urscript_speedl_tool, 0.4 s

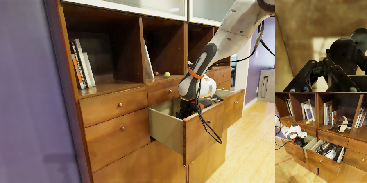R 247 394 765, -12 98 17, -82 0 -57, 47. Camera 474, -2 22 98, 100 8 0

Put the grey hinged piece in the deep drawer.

speedl(in_tool([0.010, -0.001, 0.029, 0.00, 0.00, 0.00]), a=5)
rq_move(234)
